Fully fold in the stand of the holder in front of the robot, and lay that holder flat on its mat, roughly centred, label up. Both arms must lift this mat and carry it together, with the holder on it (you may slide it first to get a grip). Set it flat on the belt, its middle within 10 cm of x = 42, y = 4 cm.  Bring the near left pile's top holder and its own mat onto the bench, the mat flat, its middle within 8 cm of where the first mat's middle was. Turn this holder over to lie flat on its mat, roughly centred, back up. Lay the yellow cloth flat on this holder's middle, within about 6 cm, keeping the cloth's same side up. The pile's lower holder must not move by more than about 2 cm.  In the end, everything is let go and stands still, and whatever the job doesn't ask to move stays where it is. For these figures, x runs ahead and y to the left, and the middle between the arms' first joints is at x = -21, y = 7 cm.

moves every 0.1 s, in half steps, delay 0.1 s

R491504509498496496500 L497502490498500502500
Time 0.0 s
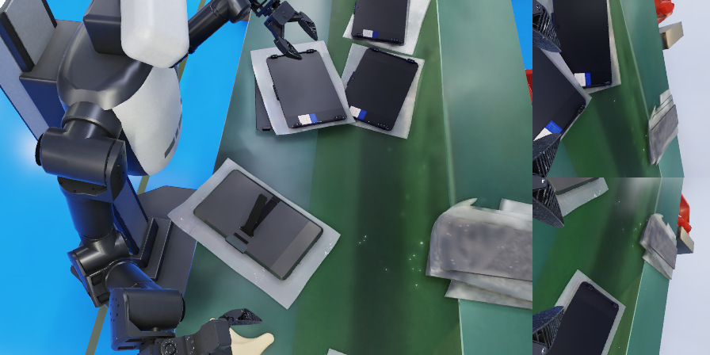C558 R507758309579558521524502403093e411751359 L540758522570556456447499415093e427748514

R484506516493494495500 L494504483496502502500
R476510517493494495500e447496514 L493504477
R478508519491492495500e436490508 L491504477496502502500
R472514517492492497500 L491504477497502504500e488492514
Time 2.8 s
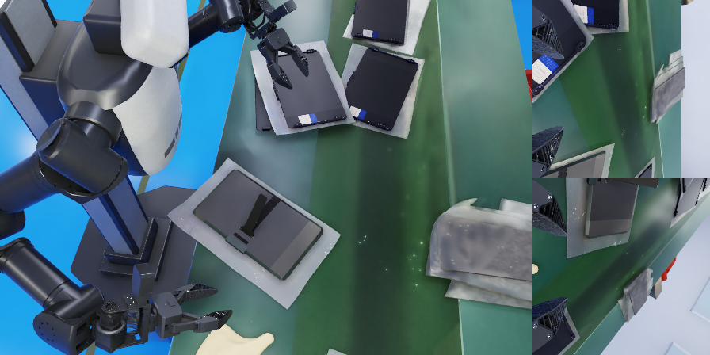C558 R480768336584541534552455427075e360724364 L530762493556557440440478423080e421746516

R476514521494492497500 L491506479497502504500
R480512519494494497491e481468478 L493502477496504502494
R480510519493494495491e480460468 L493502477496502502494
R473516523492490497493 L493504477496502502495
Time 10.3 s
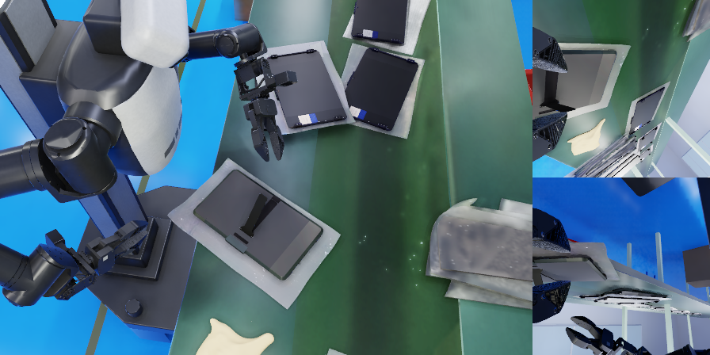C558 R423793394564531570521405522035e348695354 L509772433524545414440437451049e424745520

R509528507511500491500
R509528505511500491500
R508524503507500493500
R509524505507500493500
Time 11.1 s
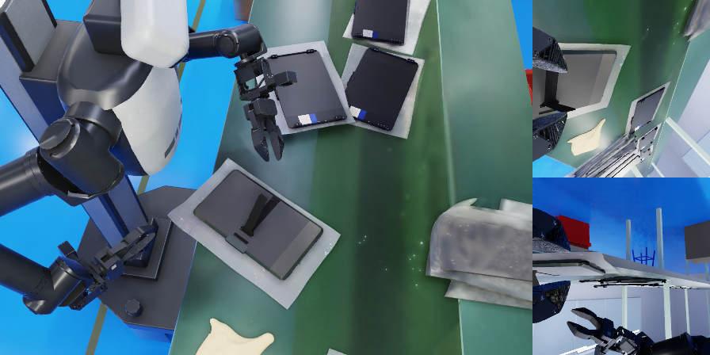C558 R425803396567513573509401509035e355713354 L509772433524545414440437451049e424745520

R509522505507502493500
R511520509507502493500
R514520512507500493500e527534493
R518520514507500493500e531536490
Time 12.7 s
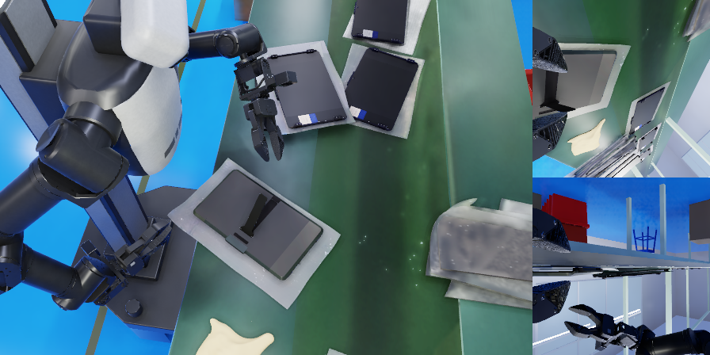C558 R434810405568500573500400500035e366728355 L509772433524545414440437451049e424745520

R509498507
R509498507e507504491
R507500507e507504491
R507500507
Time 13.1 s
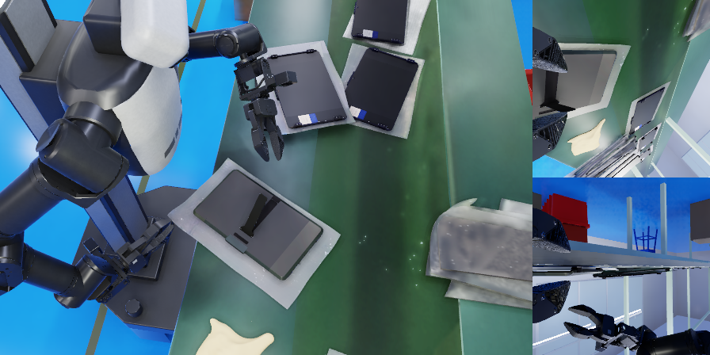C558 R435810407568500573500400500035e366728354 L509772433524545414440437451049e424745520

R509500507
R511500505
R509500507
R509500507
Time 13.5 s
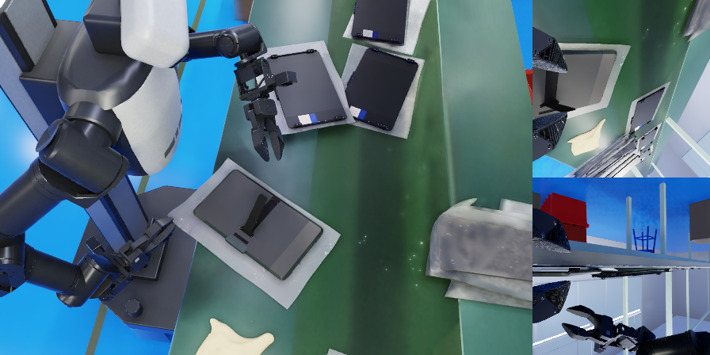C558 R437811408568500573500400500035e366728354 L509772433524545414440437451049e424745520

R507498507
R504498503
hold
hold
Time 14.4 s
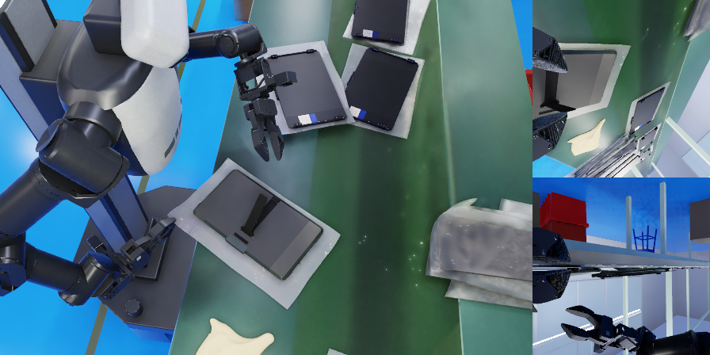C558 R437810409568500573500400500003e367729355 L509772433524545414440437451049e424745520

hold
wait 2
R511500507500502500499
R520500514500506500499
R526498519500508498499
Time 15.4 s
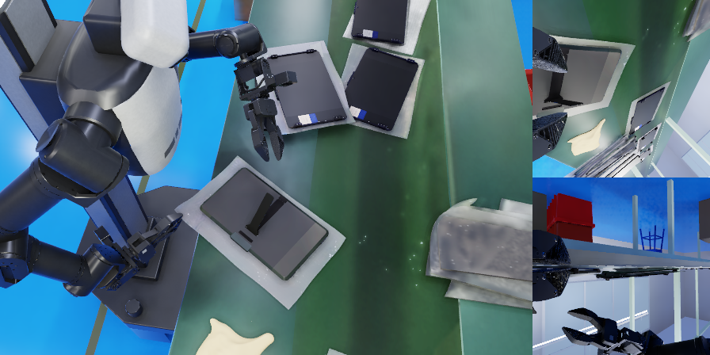C558 R443811414572500569501400500003e367730359 L509772433524545414440437451049e424745520

R526496513500508498499e504504500
R520498514502504500499
R520498512500504500499
R519498510500506498499
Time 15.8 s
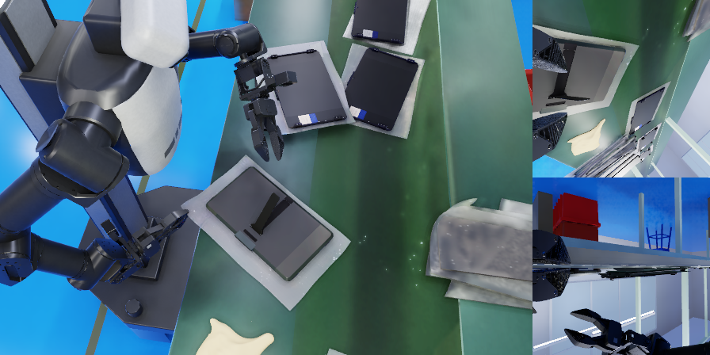C558 R447811416575500566501400500003e367731360 L509772433524545414440437451049e424745520

R513498509
R511498507e505502493
R513498505500504500499e505502489
R513498507
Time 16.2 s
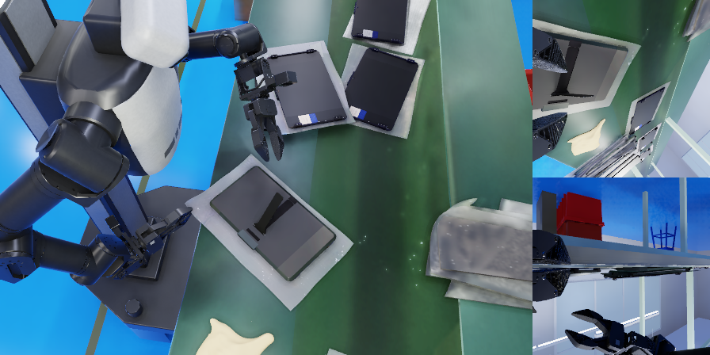C558 R449811418577500564500400500003e368732361 L509772433524545414440437451049e424745520

R511498509
R513498507500504498499
R513498505
R511500505e505502493
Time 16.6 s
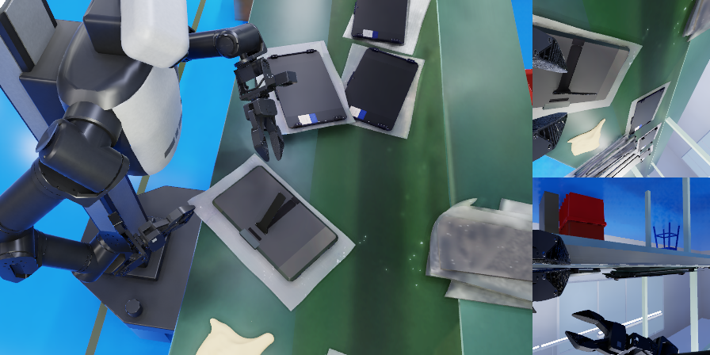C558 R451810420578500563500400500003e368732361 L509772433524545414440437451049e424745520

R510500503500504500499e505502489
R509498505
R507498505
R509498505500502498499
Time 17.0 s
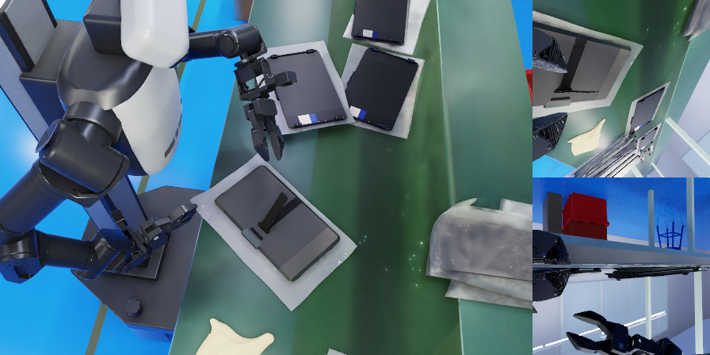C558 R452811420579500562500400499003e369733361 L509772433524545414440437451049e424745520

R511498505
R511498505500504500499
R511500505
R508498503e505502491
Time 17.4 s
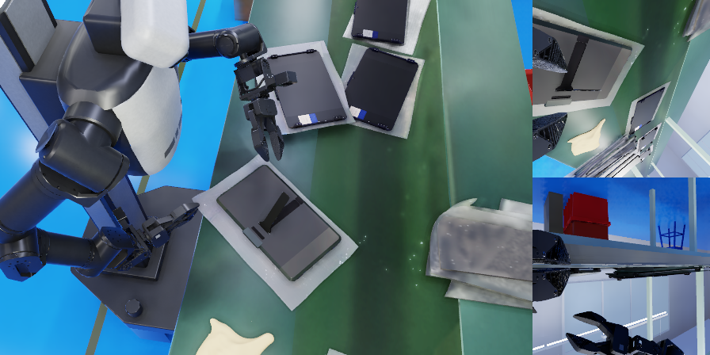C558 R454811422580500560500400499003e369733362 L509772433524545414440437451049e424745520

R504498500e505502487
hold
hold
hold
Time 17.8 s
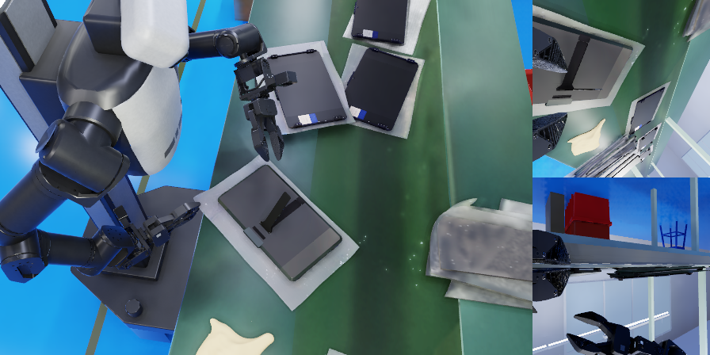C558 R454810422580500560500400499003e369733361 L509772433524545414440437451049e424745520

R502500498500500498523 L500500502
R502500498500500498523
R491500493500500500521
R478500486500500500509
R472500481 Le504492520
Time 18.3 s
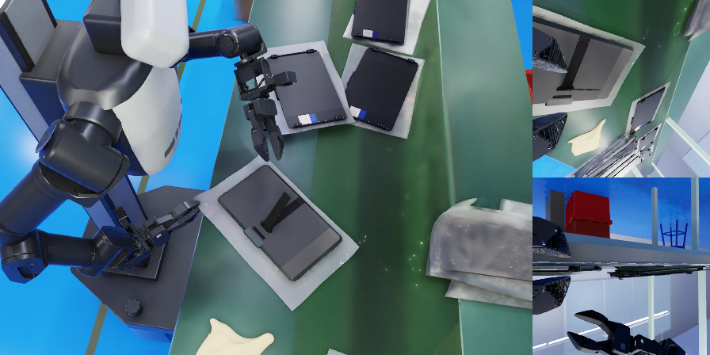C558 R453810421580499560499400499025e369733360 L509772433524545414440437451049e424745520

R473504479 Le505490522
R473504479 L498506504
R473504479e495490478
R474504481e495490478
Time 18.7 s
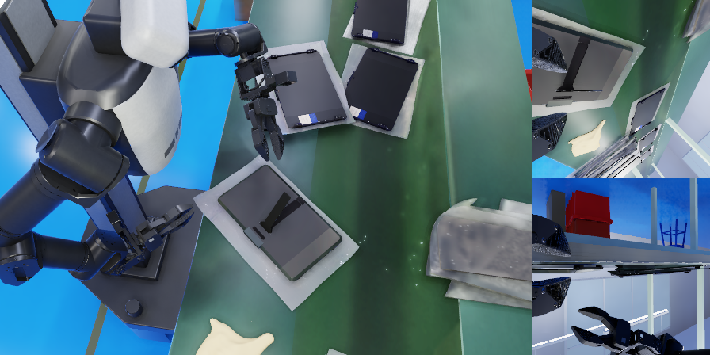C558 R448810416580499560499400499026e368731358 L509772434524545414440437451049e425744522

R476494489
R480482488
R482476488
R484478486 Le502492516
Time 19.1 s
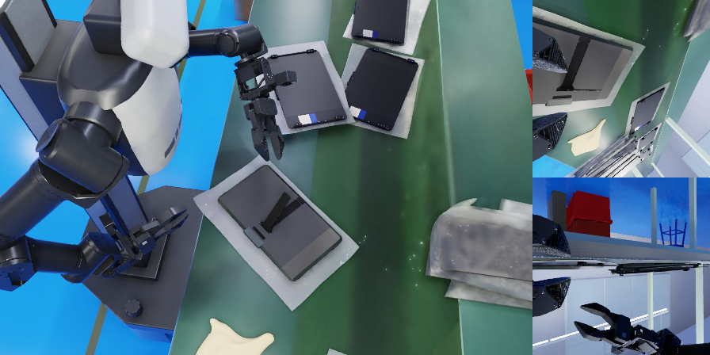C558 R445807415580499560499400499026e366728355 L509772434524545414440437451049e425744523

R484480488 Le502492516
R484480486498500502500 L498502502
R484478486
R489486491
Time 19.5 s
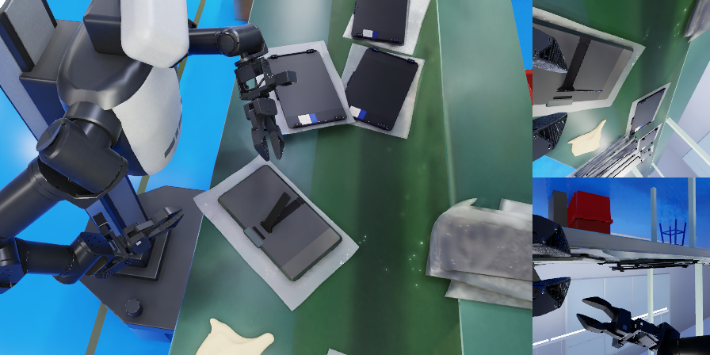C558 R442801412580499560500400499026e363723351 L509772434524545414440437451049e425743524

R501490490496500502505
R512488484495500505505 L500500502
R515484478497500504500
R512484480497500504500
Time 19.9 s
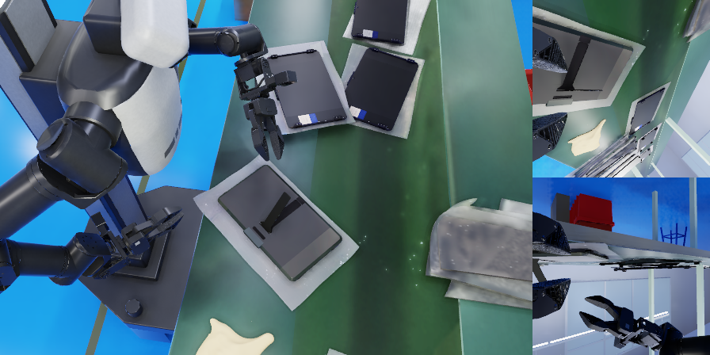C558 R444799410580502560502400502030e361719348 L509772434524545414440437451049e425743524

R512484482495498507500
R514484482497498506500
R514484482497498504500
R514490484497498504506
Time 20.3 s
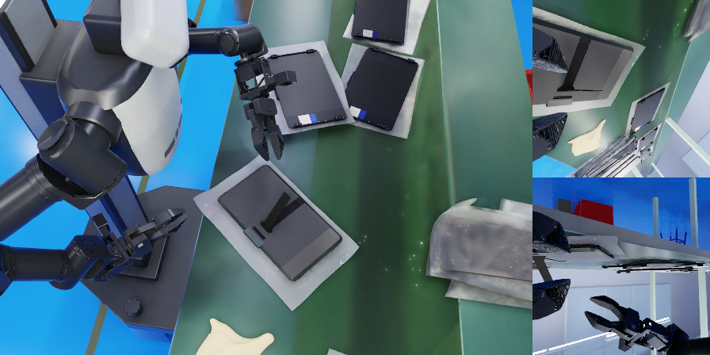C558 R448796406579507560506400504030e361715344 L509772434524545414440437451049e425742525

R516492484495500505506
R520492481495500507505 Le501494510
R520490481495498507500 Le501494510
R522492481495498505500 L498504502
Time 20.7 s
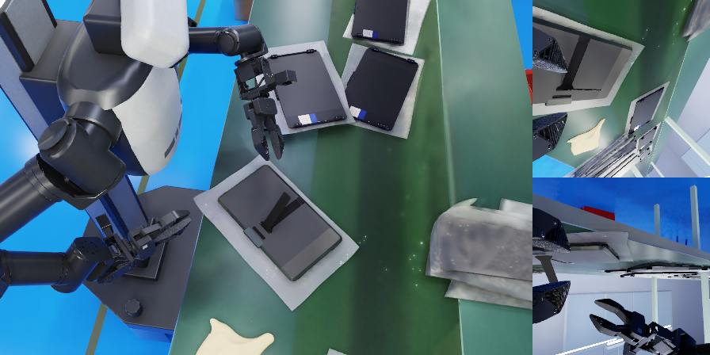C558 R452794402579513560510401508036e361712339 L509772434524545414440437451049e425742525

R522492483497498504500
R520492483497498506500
R514494486
R515494488497500504506
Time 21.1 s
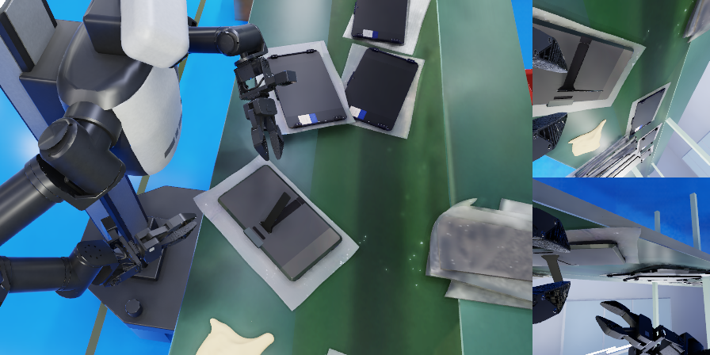C558 R456792400578516561513401510036e362710336 L509772434524545414440437451049e425742526

R516496486495500505506
R520492483495498505500
R520494481495498507500 L500500502
R522492481495498507500
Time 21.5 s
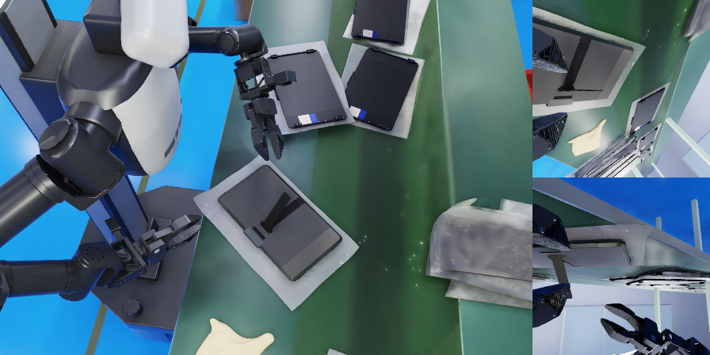C558 R461791396577522560517403514042e364708332 L509772434524545414440437451049e425742526

R522492483495498505500
R522492483497498504500
R515494488
R514496486497500504505
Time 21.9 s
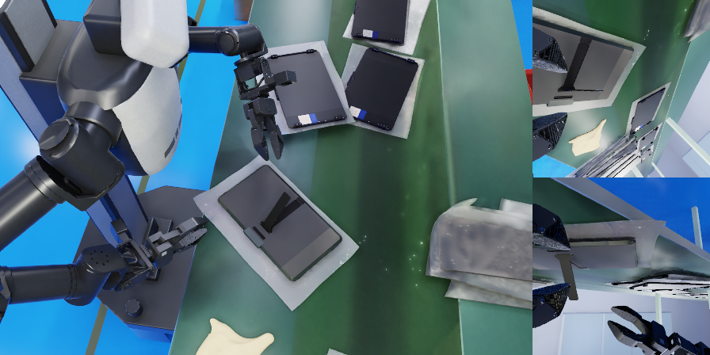C558 R465789394576525560519403516042e365707329 L509772434524545414440437451049e425742526

R516496486495500507505
R522492483495498505500
R522492483495498505500
R522492481495498505500
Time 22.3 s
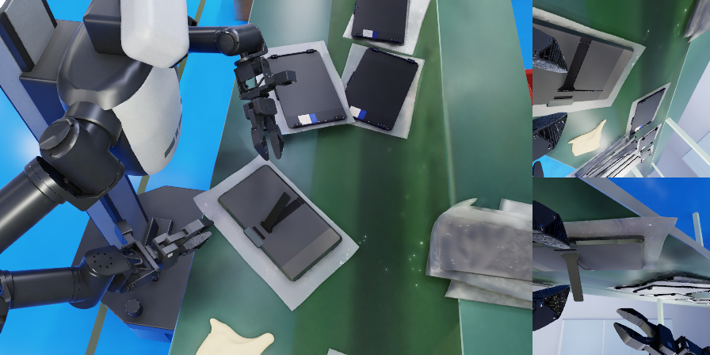C558 R469788391575530559524405519046e367705326 L509772434524545414440437451049e425742526

R520492483495498507500 L500500502
R520494483495498507500
R515494488
R513494488496500502506 L500500500500498500500
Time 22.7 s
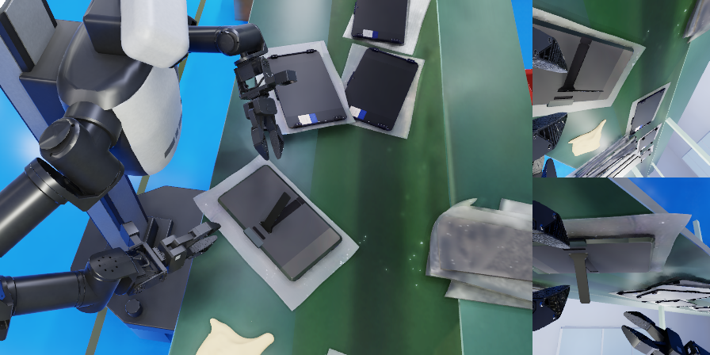C558 R473786388573535559527406522047e370703323 L509773434524545414440437450049e425742526

R513496488497500504506
R515494488497498504505e514492482
R513496488
R511498491
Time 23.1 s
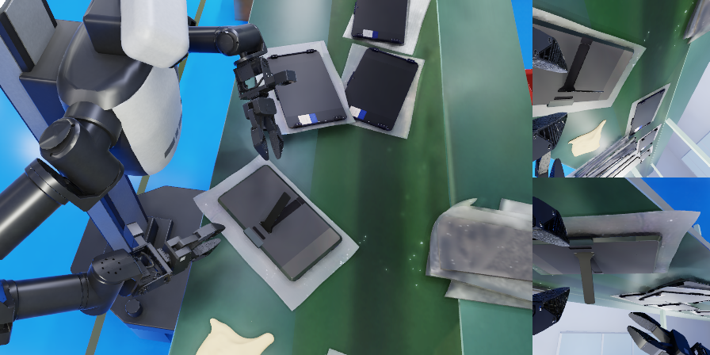C558 R476785386572538559529407524052e371703321 L509773435524545414440437450049e424742526

R509500491496500502500
R509500491
R509496493498500502500
R507498493
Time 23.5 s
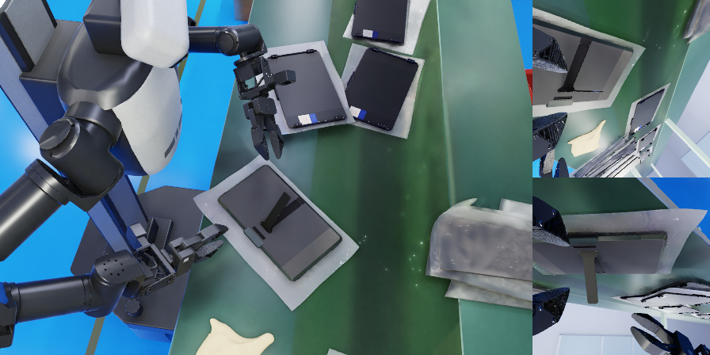C558 R477785384571539558530408525052e372702319 L509773434525545414440437450049e424742526

R507498493498498502500
R505500493
R507498493496500502500 L498500500
R507498495 L498500500
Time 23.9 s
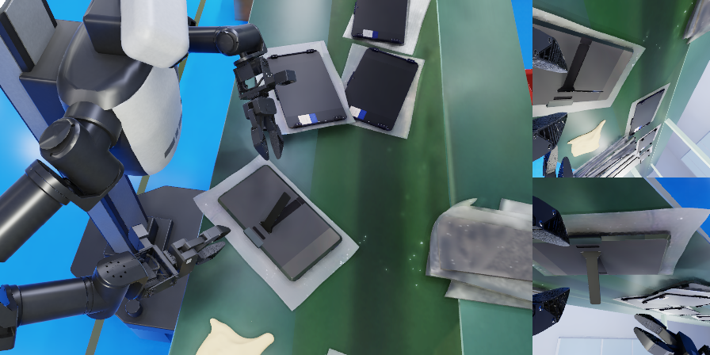C558 R479784383570541558532409526052e374701318 L509773434525545414440437450049e424742526

R507498495 L500502500
R507500491498498502500
R509500491
R509500491
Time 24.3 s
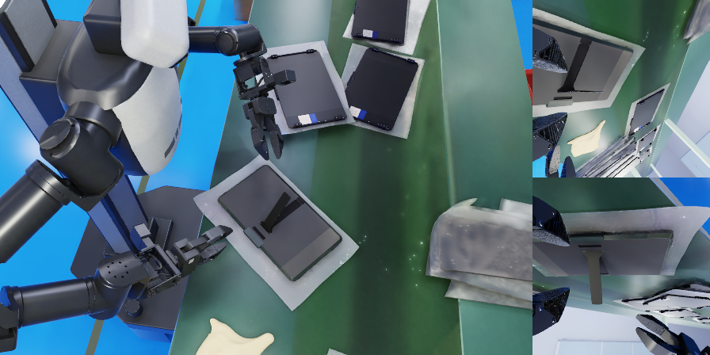C558 R480783382570542558532409527052e374701317 L509773435525545414440437450049e424742526

R507500493498500502500 L500500500
R503502494
hold
hold
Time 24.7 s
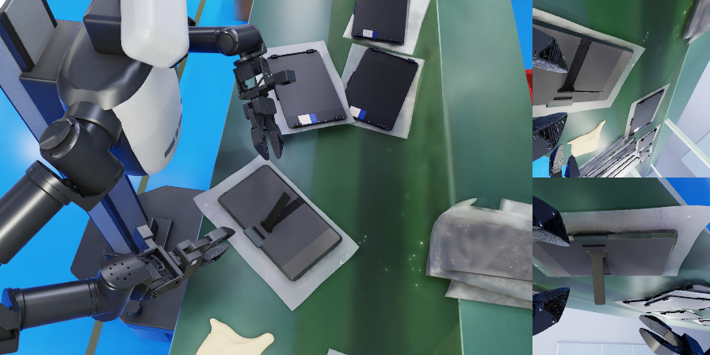C558 R481783382569543558533410528052e375701317 L509773435525545414440437450049e424742526

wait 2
R504504502 L501506490
R509506505502500498500 L504510479
R511508507503500496500 L507512473
R513510507503500496500 L509510473
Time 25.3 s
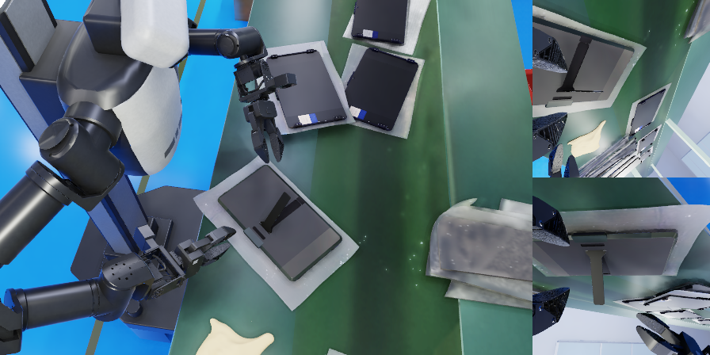C558 R482784383570542559532409527052e376703317 L509774431525545414440437450049e425743524

R513510507503500496500 L509512473
R513508509503500494500 L509512473502500498500
R509506507 L507510477
R511506507504500498500 L507508475
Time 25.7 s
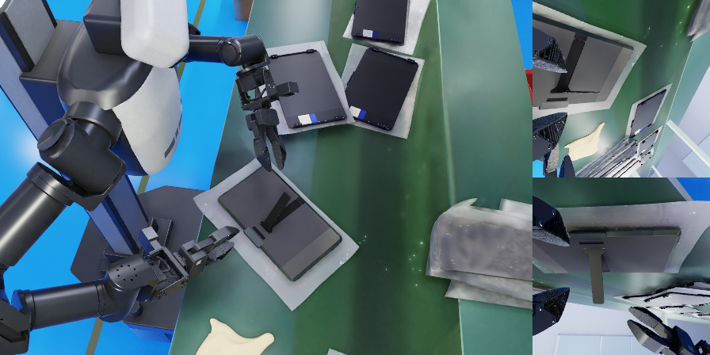C558 R484786384571538559529408525052e377707318 L511777426525545414440438450049e428745521

R513508507505500495500 L509510475
R513508507505500495500 L507510473
R511510509503500496500 L507512473502498498500
R513508509503500496500 L509512473
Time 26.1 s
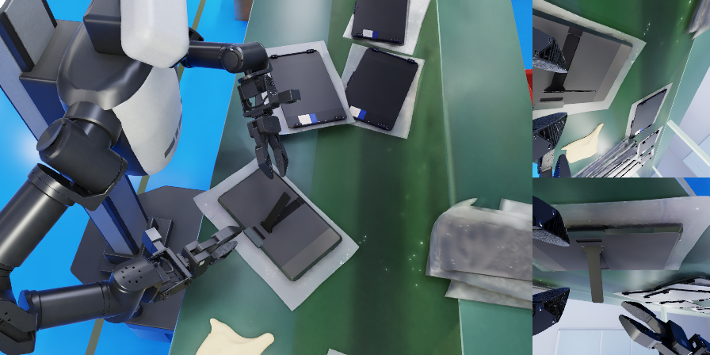C558 R487787385572534561526406522052e379711319 L512779422526546415440439449049e429746518

R511508509503502496500 L507510471
R509504505 L506508479
R509504505502500498500 L504508483
R510506503503500496500 L506508483
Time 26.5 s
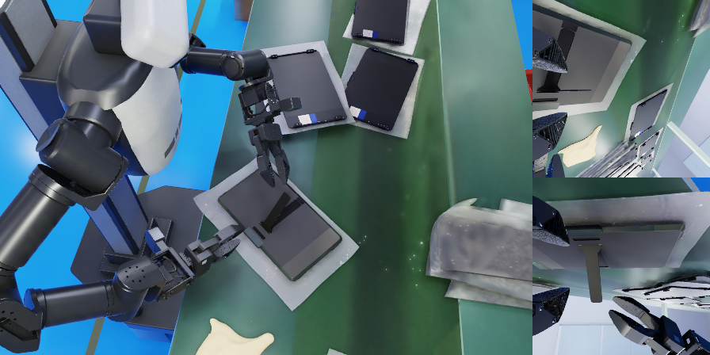C558 R488789387573532561524405521052e379714321 L513781417526546415439439449049e431748515

R509506505 L508508483
R507506505 L506506483
R507504505502500498500 L506508485
R506506503 L504506485
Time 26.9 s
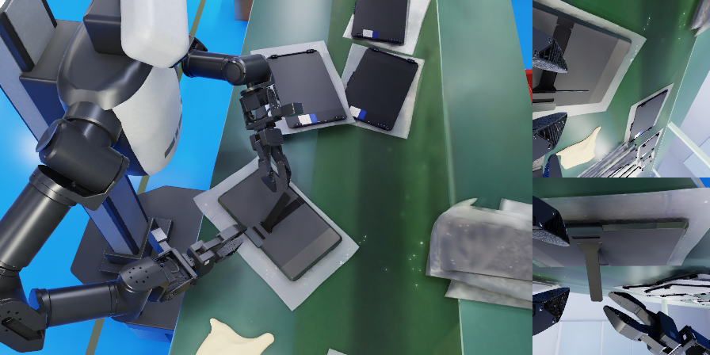C558 R490789388573529561522404519052e380716322 L514783414526546415439439449049e432749513

R506504503502500498500 L505506487
R504502502 L505502493
R502502502 L505502493
R502502504502500498500 L505504493
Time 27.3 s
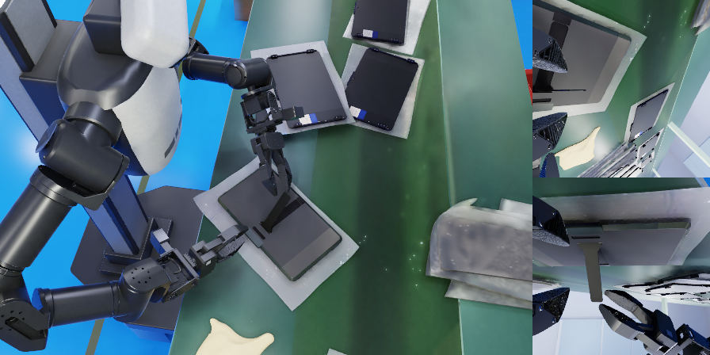C558 R490790388573528562522404518052e381718322 L515783412526546415439439449049e433749512

R504502503 L503504492
R504504503 L503504492
R504504503502500498500 L505504491
R504504503 L505504491
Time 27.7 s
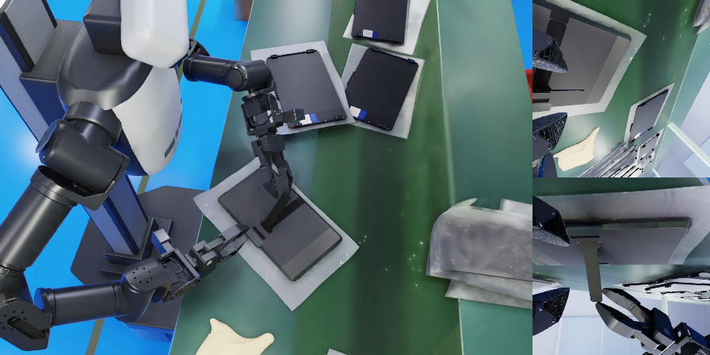C558 R491791389574527562520404517052e381719323 L515784411526546415439439449049e433750511

R504504502 L505504491
R504502503502500498500 L503504492e507498505
R504504503 L503504492e507498507
R504504503 L503506494
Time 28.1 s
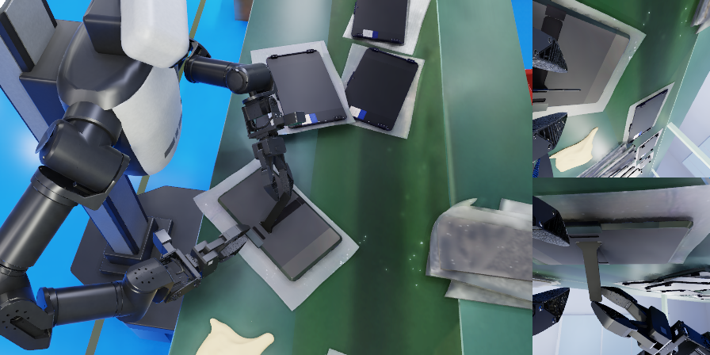C558 R492791389574525562519403516052e382720324 L516785409526546415440439449049e435750511

R504502503502500498500 L503506494
L503504496
L502502496
hold
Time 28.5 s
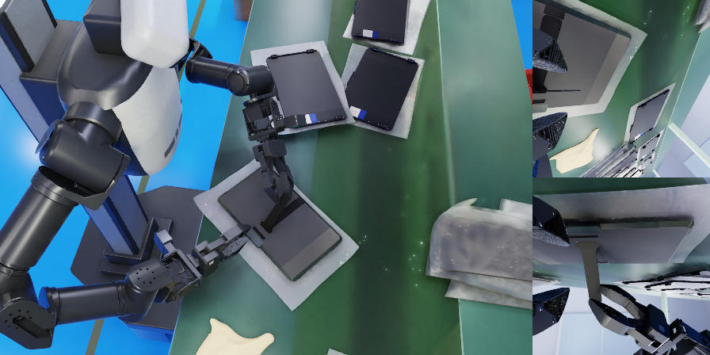C558 R492792390574524562519403516052e382721324 L516786408526546415439439449049e435750511

hold
hold
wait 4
L502500500500500498460
L502500500500500498460
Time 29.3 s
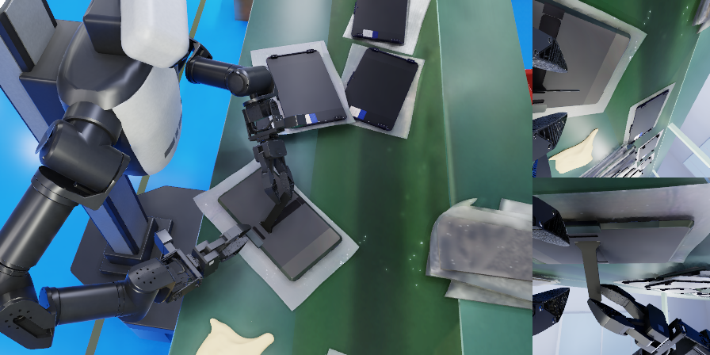C558 R492792390574524562518403516052e382721324 L517786408527546415439440448041e435750510

L498500500500500500461
L498500502500500500479
L498500502500500500493
hold
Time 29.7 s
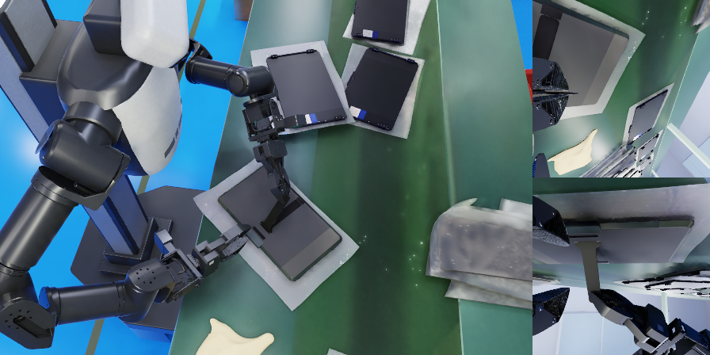C558 R492792390574524562518403516052e382721324 L517786408527546415439440449003e435750511

hold
hold
L509502507491500511498
L516504514481500522498
L522502515486498518498
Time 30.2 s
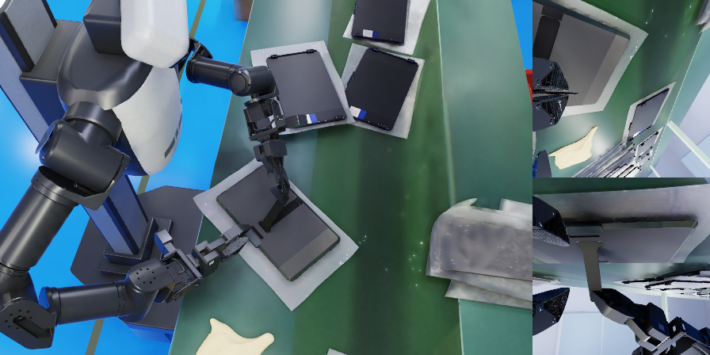C558 R492792390574524562518403516052e382721324 L517786409522542412444432453003e437750511

L524504515486498518498
L524504515479498523498
L520504512484498516498
L520506512486498518498
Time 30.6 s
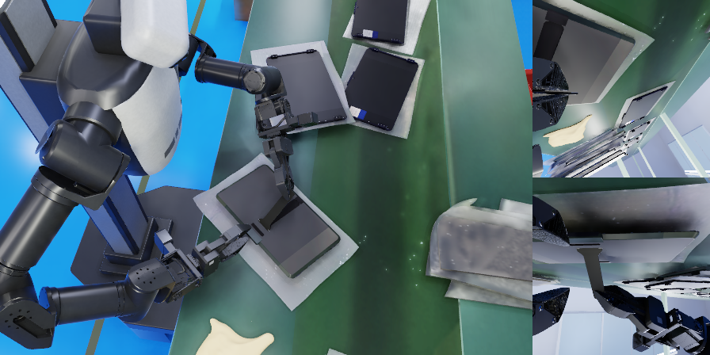C558 R492792390574524562518403516052e382721324 L520788412517534407455419462003e443750510

L522506512479500525498
R502500502 L526510515475500529498
R505502505 L526512513475498529498
R514504512 L517506508486498518498
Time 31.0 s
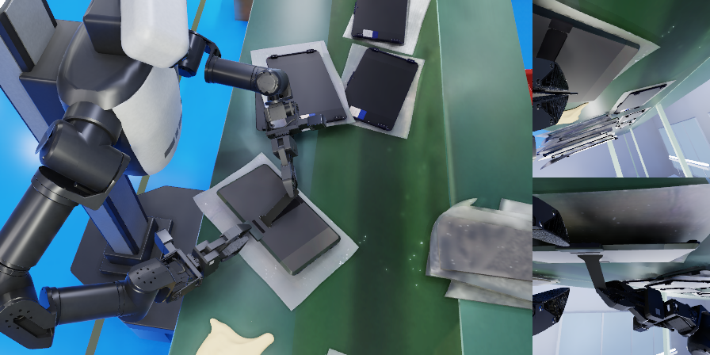C558 R493791390574524562518403516052e383722325 L523789415512522403471408475003e447749509

R520508516 L510504503497498504498
R524506517 L506498499e507496509
R522508519 L506498499e507496509
R522508519 L502498498
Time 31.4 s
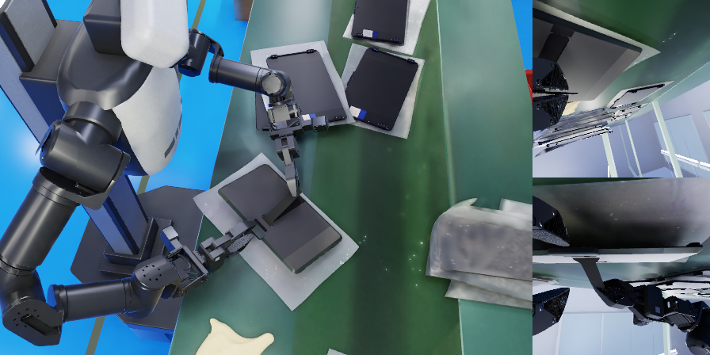C558 R497793394574524562518403516052e385726327 L524790415512521403473407476003e450749509

R522508519 L502496498
R524506517 L502496498
R524506519 L502496498
R522508519
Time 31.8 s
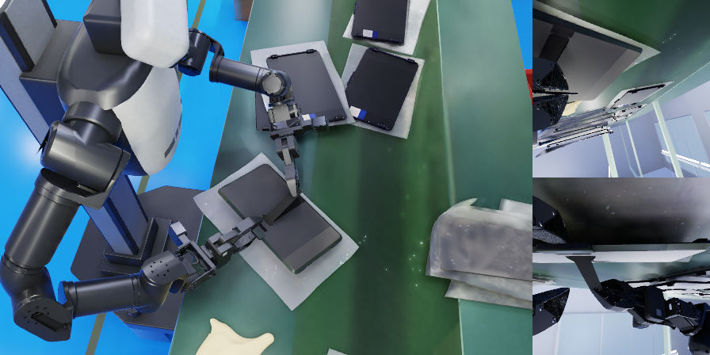C558 R501794397574524562518403516052e387730330 L524790415512521403473407476003e450749509

R522508519
R522508517
R524506517
R522504519
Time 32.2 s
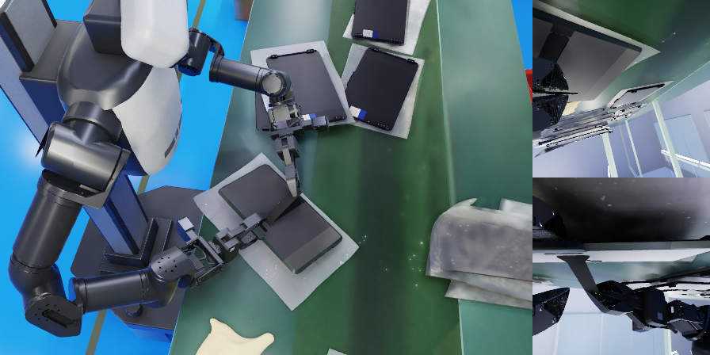C558 R506796401574524562518403516052e390734333 L524790415512521403473407476003e450749509

R522502519
R524500519
R520500514
R509500507 L500500500500500500533
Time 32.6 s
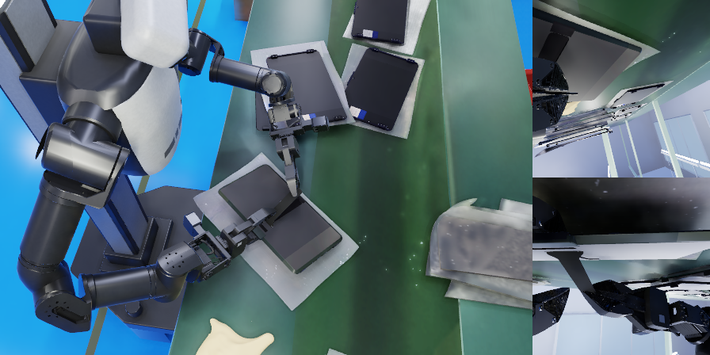C558 R510796405574524562518403516052e393737335 L525790415513521403473407476003e450749510

L500502500500500500533
L500504502500500500526
L498506502500500502510
L498506502
